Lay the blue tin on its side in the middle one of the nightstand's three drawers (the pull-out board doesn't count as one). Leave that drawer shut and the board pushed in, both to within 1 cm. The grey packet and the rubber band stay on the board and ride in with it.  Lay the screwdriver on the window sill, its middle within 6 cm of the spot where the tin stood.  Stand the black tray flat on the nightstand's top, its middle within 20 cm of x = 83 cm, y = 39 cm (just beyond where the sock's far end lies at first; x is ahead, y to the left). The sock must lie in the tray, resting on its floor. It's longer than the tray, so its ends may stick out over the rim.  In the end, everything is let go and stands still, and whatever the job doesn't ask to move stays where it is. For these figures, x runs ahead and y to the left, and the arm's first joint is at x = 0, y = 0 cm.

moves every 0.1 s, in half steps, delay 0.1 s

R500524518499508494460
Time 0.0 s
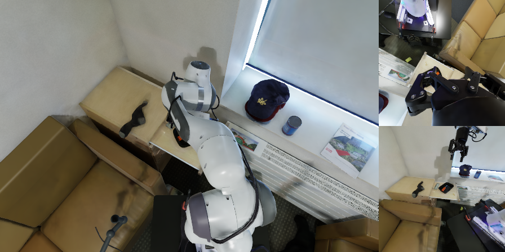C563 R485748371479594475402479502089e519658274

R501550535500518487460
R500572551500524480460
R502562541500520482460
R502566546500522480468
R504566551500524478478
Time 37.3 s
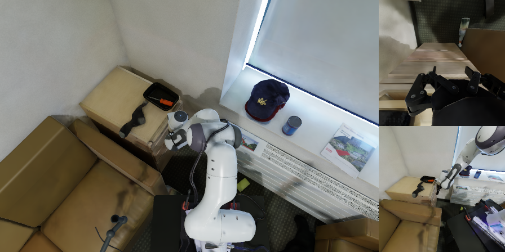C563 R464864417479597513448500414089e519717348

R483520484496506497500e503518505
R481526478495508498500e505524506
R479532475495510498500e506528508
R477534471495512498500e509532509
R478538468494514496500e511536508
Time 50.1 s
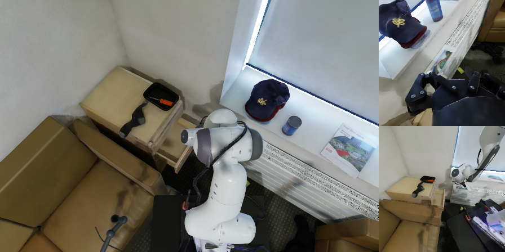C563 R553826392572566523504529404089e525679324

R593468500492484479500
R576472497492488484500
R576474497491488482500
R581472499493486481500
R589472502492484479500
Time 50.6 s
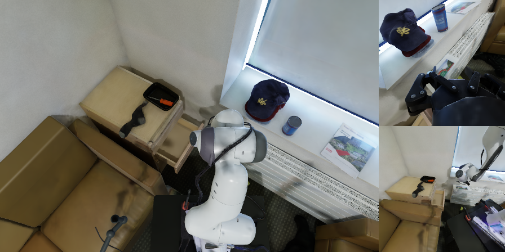C563 R568823393577558526514526404089e528679324

R572478499492488484500
R577480499491488482500
R580480502492486479500
R589480506492484477500
R572488503492488484500
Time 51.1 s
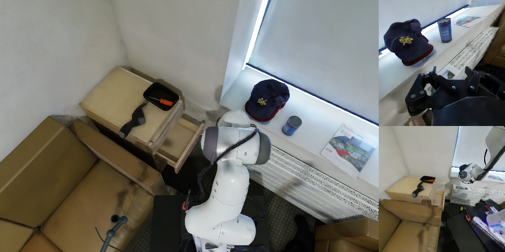C563 R583818395581550531524521405089e531679324

R575490504492490484500
R580488511491488482500
R590486513492486477500
R576490510491488482500
R578492510491488482500
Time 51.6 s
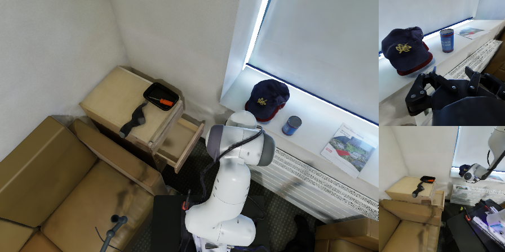C563 R598815396584541536532515407089e535680324

R581490512491488482500
R587488512492486479500
R575490509494490483500
R568494508492490484500
R557494508493492486500
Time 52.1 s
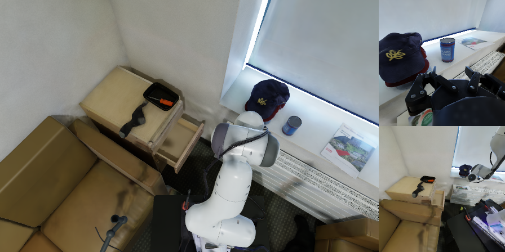C563 R612813397585534540540508409089e539683326

R549494510494492487500
R544496508495492489500
R538496506495492489500
R533498504496494491500
R529498504496496491500
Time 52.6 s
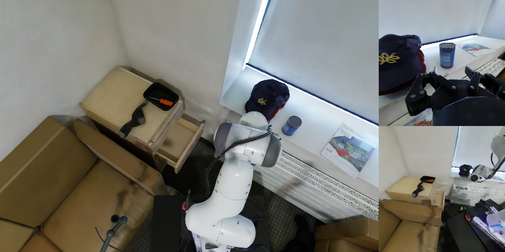C563 R620811398585529543544504410089e541685327

R526498503497496493500
R524498504497496493500
R526498503495496494500
R521500501495496494500
R516500501496496495500
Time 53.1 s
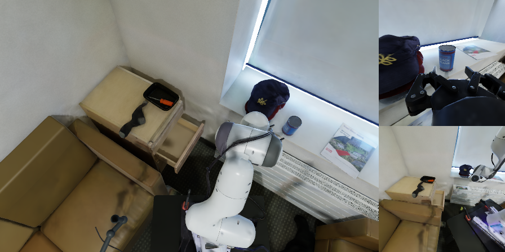C563 R624811399586527544545502411089e542686328

R511502499
R506502499
R506502499
R506502499
R506500499
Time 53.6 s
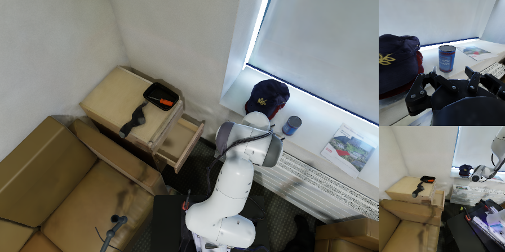C563 R625811399585526545546501411089e543686328

R504500498
hold
hold
hold
hold
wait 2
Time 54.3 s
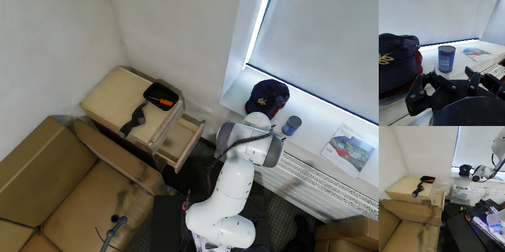C563 R626811399585526545547500412089e543686328

hold
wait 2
R525504515
R549510532
R556512540
R568522545
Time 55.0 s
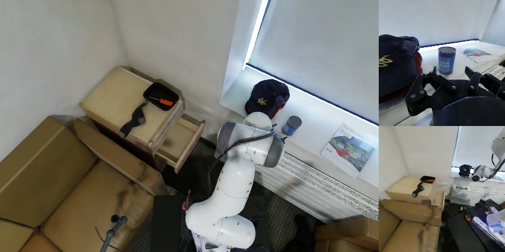C563 R630810402586524545546500411089e545688329

R569530547
R554528539
R548528537
R542528533
R540526532
